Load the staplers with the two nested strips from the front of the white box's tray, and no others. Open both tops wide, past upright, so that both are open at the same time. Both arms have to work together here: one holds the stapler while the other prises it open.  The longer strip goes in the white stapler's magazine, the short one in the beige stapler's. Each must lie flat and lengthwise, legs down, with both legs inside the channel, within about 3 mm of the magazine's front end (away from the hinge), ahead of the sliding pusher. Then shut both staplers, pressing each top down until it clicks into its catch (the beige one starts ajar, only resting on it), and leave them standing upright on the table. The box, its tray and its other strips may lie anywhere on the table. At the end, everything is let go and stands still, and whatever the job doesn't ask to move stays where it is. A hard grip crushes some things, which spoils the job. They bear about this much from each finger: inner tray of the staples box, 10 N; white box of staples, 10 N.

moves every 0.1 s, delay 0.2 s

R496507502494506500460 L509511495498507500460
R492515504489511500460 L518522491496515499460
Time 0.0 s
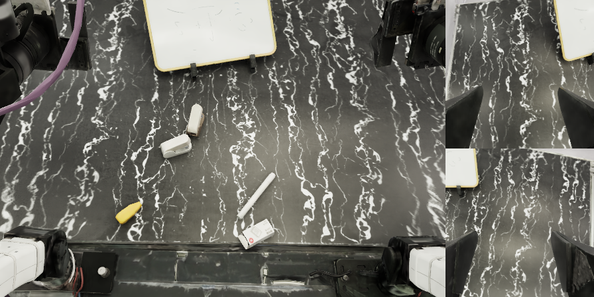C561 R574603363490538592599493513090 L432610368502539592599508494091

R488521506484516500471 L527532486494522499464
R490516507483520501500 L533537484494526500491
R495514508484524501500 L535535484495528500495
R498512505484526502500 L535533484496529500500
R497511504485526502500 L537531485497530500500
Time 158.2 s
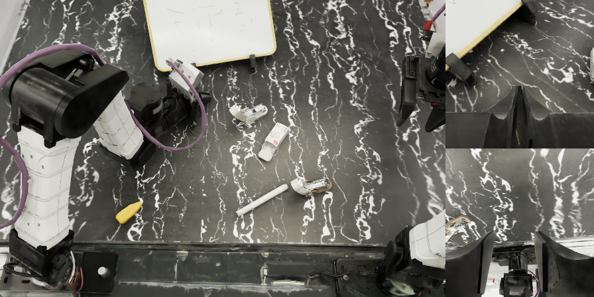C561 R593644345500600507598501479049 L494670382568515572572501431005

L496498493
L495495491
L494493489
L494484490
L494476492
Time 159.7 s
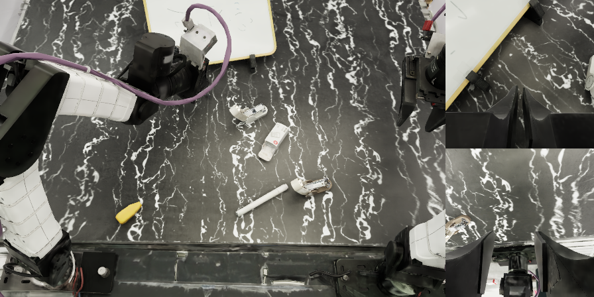C561 R593644345500600507598501479049 L494660385561543566573501432005

L496517485473502523500
L493523483471502524500
L492525480471502525500
L492521480471502524500
L492516479472502524500
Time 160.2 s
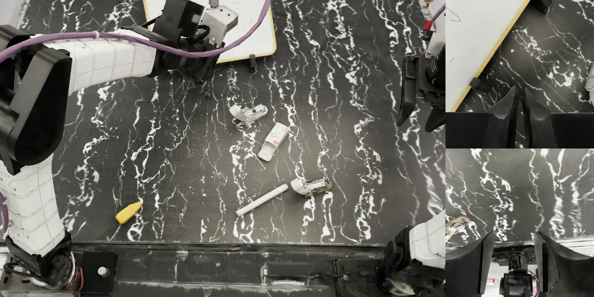C561 R593644345500600507598501479049 L496659388546573551573502432005

L491513479472502524500
L490512478472502524500
L489511476471502524500
L487510473477502519500
L485507470482502514500
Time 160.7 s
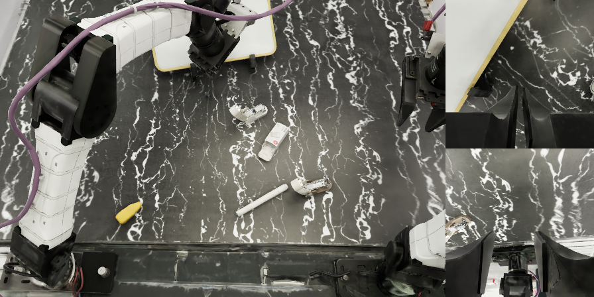C561 R593644345500600507598501479049 L498662391528590533573502431005

L484503467486502510500
L490497477491502506500
L495496485495502503500
L498496488496502502500
L499497490497502501500
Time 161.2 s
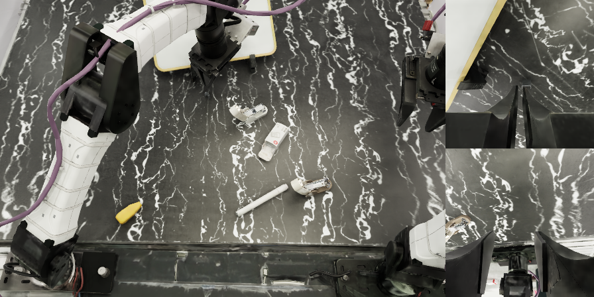C561 R593644345500600507598501479049 L495666387514598517573501431005

L500497493
L501497496
L501497499
L501497500
L501497500
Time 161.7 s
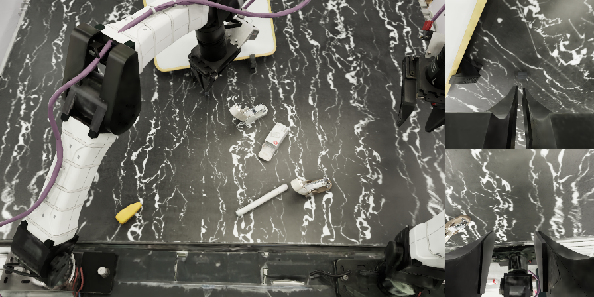C561 R593644345500600507598501479049 L494665384512598513571501430005

L501497500
L501497500
L501497500
L501497501
L501496501
L501496502
L501496502
L501497502
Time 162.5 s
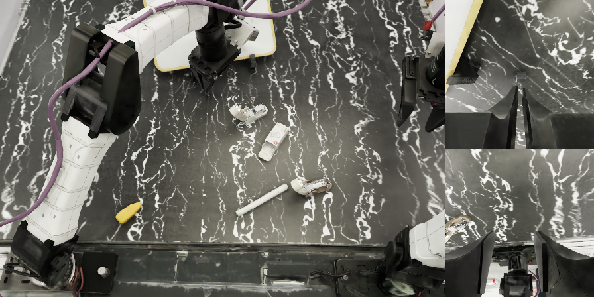C561 R593644345500600507598501479049 L494666383512599512571500430005

L501498502
L500499502
hold
hold
hold
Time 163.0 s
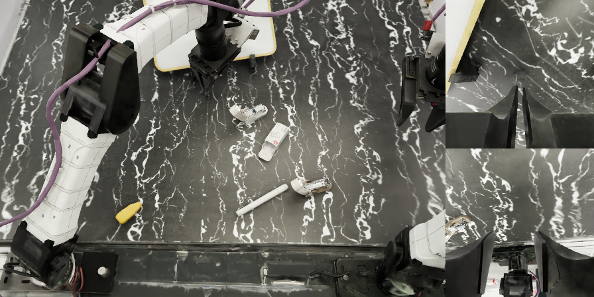C561 R593644345500600507598501479049 L494665384513598513571500430005

L500500500500500500519
L500500500500500501519
L499500500500500501514
hold
hold
hold
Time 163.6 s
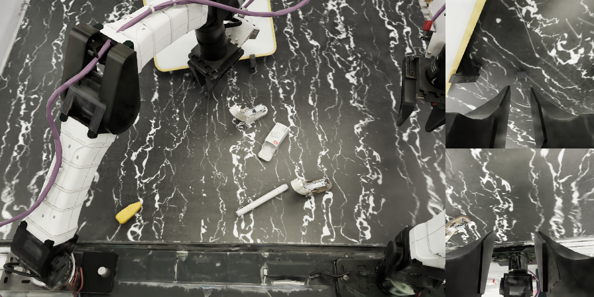C561 R593644345500600507598501479049 L494665384513598513571500430023

L500504500
L500508499500501500500
L500511499
L500514498
L501511499
L502509501
L503507502
L502508501
L501510500
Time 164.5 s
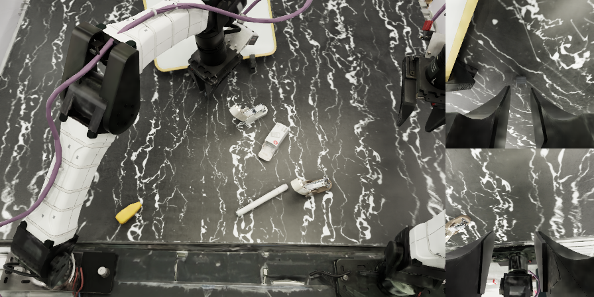C561 R593644345500600507598501479049 L494669383512598513571500430023

L501509499
L501505500
L502503500
L501502500
L501502500
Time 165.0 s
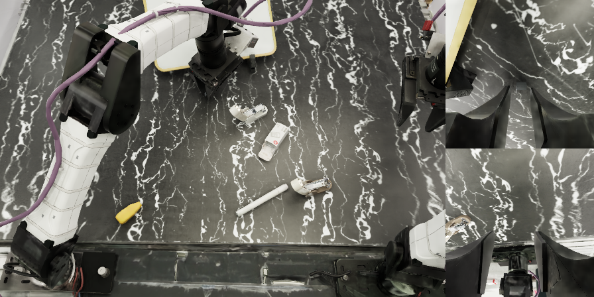C561 R593644345500600507598501479049 L494671383513598513571500430023

L501502499
L501502499
L501502499
hold
hold
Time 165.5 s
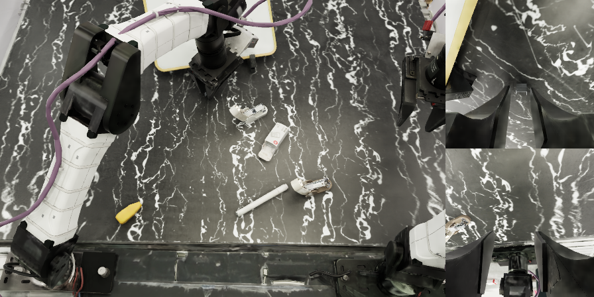C561 R593644345500600507598501479049 L494671383513598513571500430023

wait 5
L499500500499500500495
L500500500499500500495
L500500500499500500495
L500500500500500500494
L500500500500500500495
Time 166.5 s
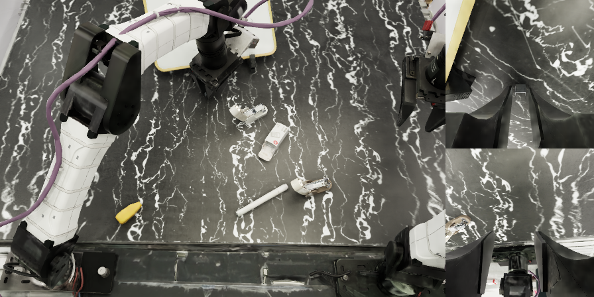C561 R593644345500600507598501479049 L495671383513598513571500429019

L500500500499500500494
L500500500500500500495
L500500500500500500495
hold
hold
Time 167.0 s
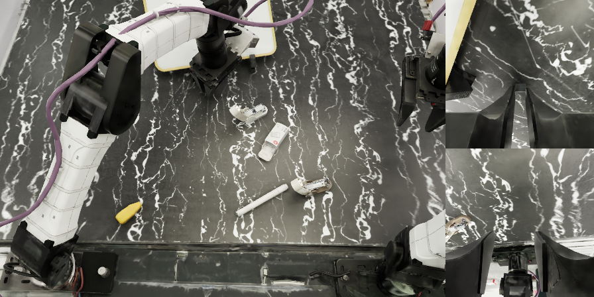C561 R593644345500600507598501479049 L495671383513598513571500429012

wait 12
L500496500500500499500
L499492500501500498500
L499488500503500497500
L499484500504500496500
L499483501510499491500
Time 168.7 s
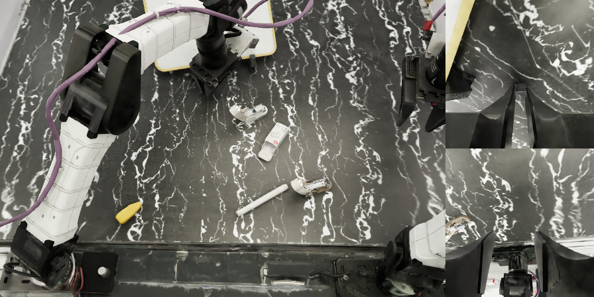C561 R593644345500600507598501479049 L495671383513598513570500429011

L500483503515499486500
L501483504520500482500
L507481513524500479500
L509481521527499477500
L509483524527499477500
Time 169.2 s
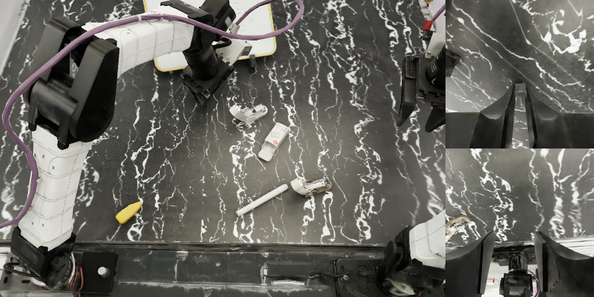C561 R593644345500600507598501479049 L492670376522596519570499428011

L508484523527499477500
L509482523527499477500
L510479523527499476500
L510477523527499476500
L509477522527499476500
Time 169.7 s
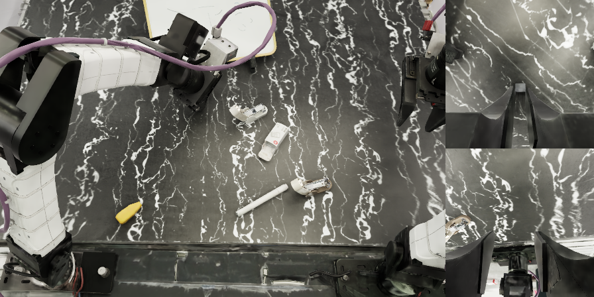C561 R593644345500600507598501479049 L491670375542582540570499428011

L508476520527499476500
L507476519526498475500
L507475518526498475500
L507478518521498480500
L507480518515499486500
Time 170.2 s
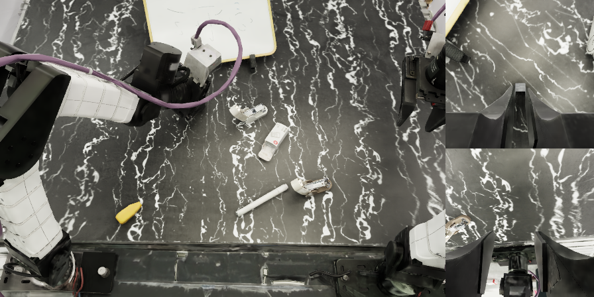C561 R593644345500600507598501479049 L491670376558558557569501428011

L507484518511499490500
L504494514506499493500
L501502510503498495500
L499507508501498497500
L498507507500498497500
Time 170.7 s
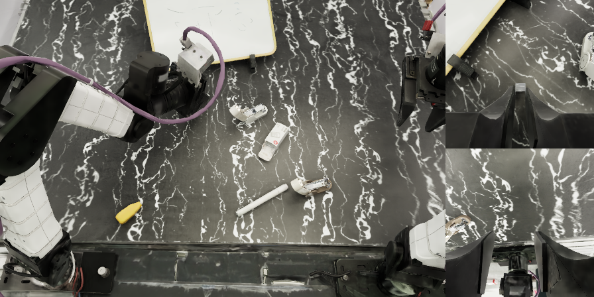C561 R593644345500600507598501479049 L493665379565541564569502428012

L498506507500498497500
L498506506500498497500
L498506506500498497500
L498507505500498498500
L498507506499498498500
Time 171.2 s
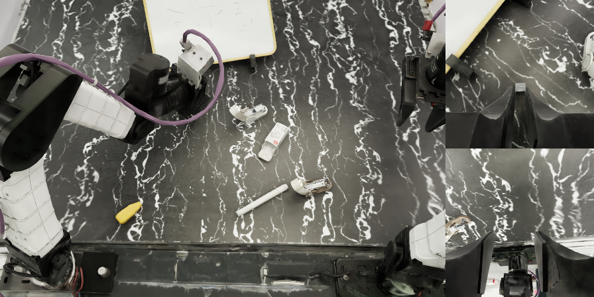C561 R593644345500600507598501479049 L493666379565541564569502428012

L498507506499498498500
L498507506500498498500
L499507506500498498500
L499507506500498497500
L498507506500498498500
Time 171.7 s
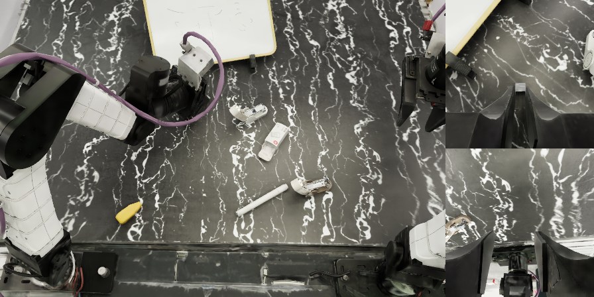C561 R593644345500600507598501479049 L493667379565541564569502428012

L498507505500498498500
L498506505500498498500
L498505505500498498500
L498505506500498498500
L498505506500498498500
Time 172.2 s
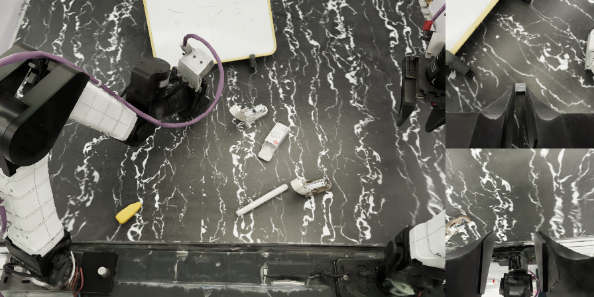C561 R593644345500600507598501479049 L493668379565541564569502428012

L498505505500498498500
L498504505499498498500
L499500504
L499500502
hold
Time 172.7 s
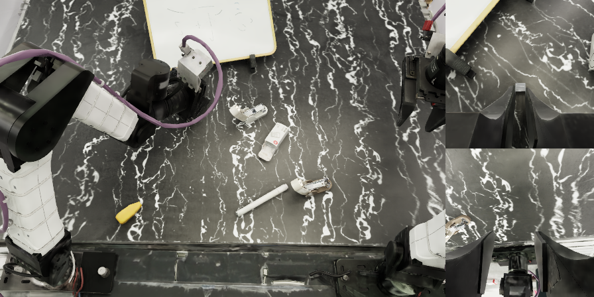C561 R593644345500600507598501479049 L493670380565540565570501428011

hold
hold
L500500501500500500513
L500500501500500500513
L500500501500500500510
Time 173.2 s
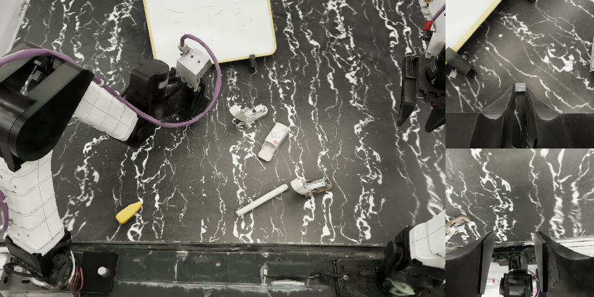C561 R593644345500600507598501479049 L493670380565540565570500429012

L501499501
hold
L501499501
L501498501
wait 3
L500495500
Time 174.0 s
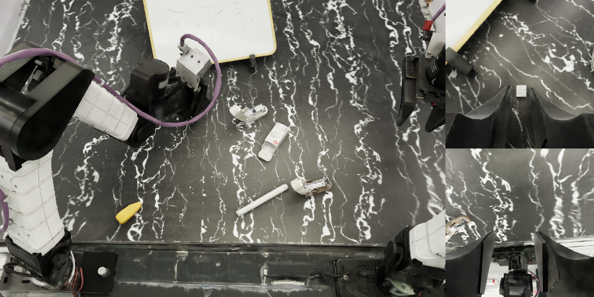C561 R593644345500600507598501479049 L493670380565539565571500429023

L500490500
L500484500
L500478500
L500478500496500505500
L501480500492500509500
L501486500487500514500
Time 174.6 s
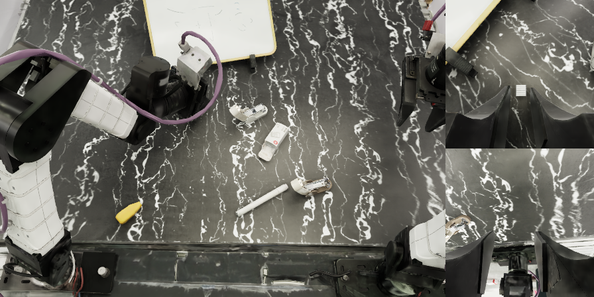C561 R593644345500600507598501479049 L493669380565542564571500429023

L497496496484499517500
L494506491481499521500
L493512485479500522500
L494513484479501523500
L492518484478501523500
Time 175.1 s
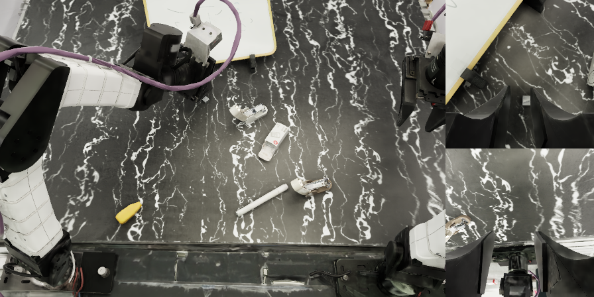C561 R593644345500600507598501479049 L494662385558557559572499431023

L490523482481501520500
L489523480486501515500
L489519479491501511500
L493512485495502508500
L496508490498502506500
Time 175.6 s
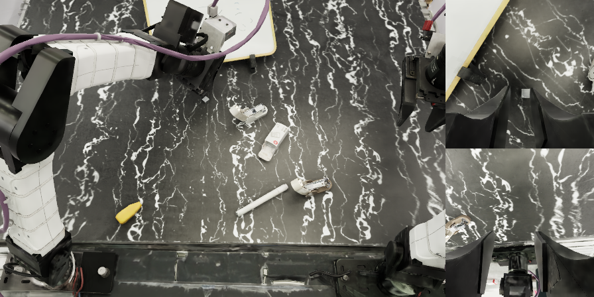C561 R593644345500600507598501479049 L494663384546575547573499431023

L498506492499502505500
L499504494499502503500
L499503495
L498502497
L498502499
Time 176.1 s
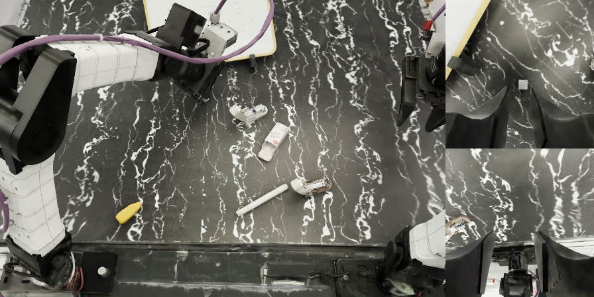C561 R593644345500600507598501479049 L493665381543578545572501430023

hold
hold
hold
hold
hold
hold
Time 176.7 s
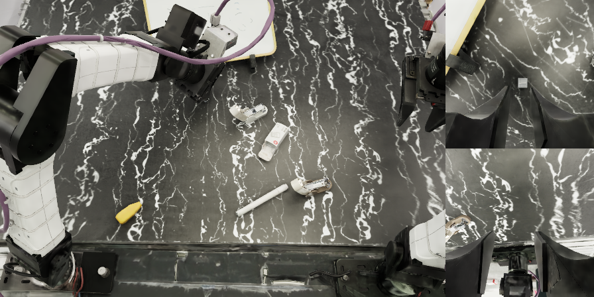C561 R593644345500600507598501479049 L492666380542579544571501430023

hold
L501501501
L503503501500501499500
L504505501500502499500
L505507502500503498500
L505509502500503498500
L505510501500503498500
L504510501
L504509501
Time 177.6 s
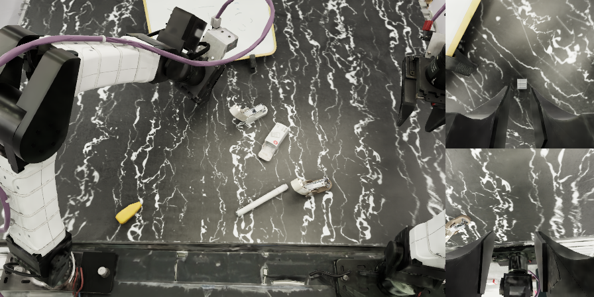C561 R593644345500600507598501479049 L492668380543580543570501429023

L504506502
L505504502
L505502502
L504501502
L504501501
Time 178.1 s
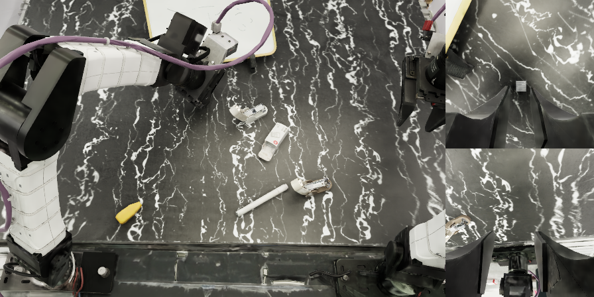C561 R593644345500600507598501479049 L492670380543580543570501428023

L504501501
L504501501
L502501501
hold
hold
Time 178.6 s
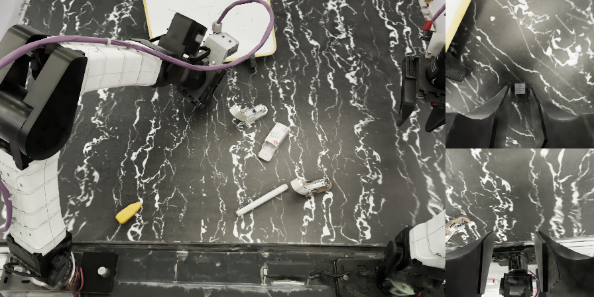C561 R593644345500600507598501479049 L493670380544579542569500428023

hold
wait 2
L500499500500500500495
L500499500500499500495
L500499500500499500494
L500499500500499500494
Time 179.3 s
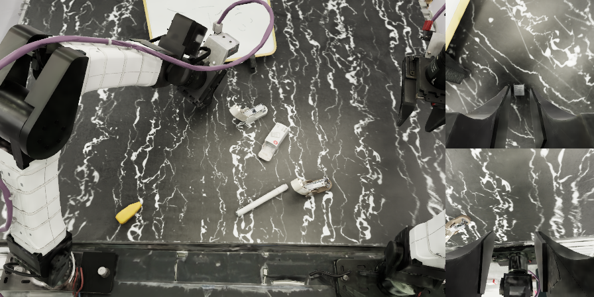C561 R593644345500600507598501479049 L494671380545579542569499427021

L499499501500499500495
L499499501500499500494
L499499501500499500495
hold
hold
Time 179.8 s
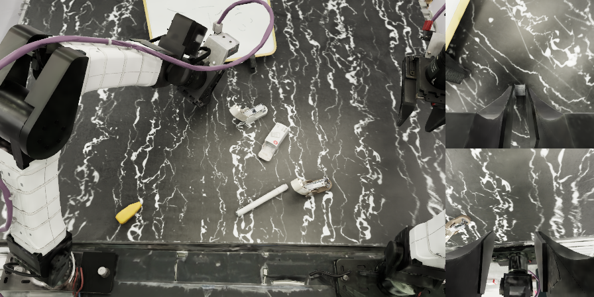C561 R593644345500600507598501479049 L494671380545579542569499427013

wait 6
L500493500
L500488500
L500474500
L500460501
L500445501
L500434500
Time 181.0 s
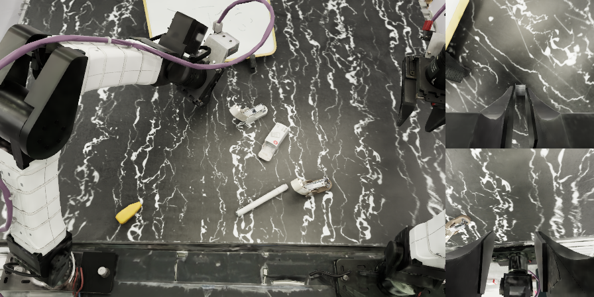C561 R593644345500600507598501479049 L493670380544580541569499428011

L508434491501502500500
L515441480499504501500
L523462469497506503500
L530481460496508504500
L533492457496509504500
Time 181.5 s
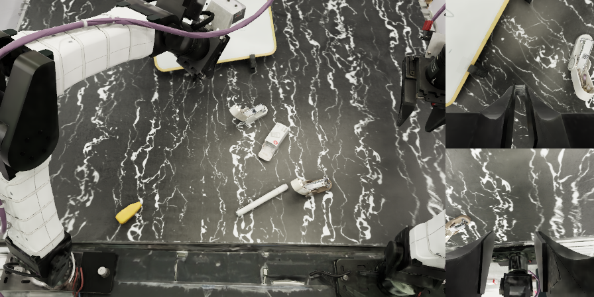C561 R593644345500600507598501479049 L497649381546577543568500427011

L521494469497506503500
L522491474499505502500
L524490476500505502500
L531490472500506502500
L527492476500505501500
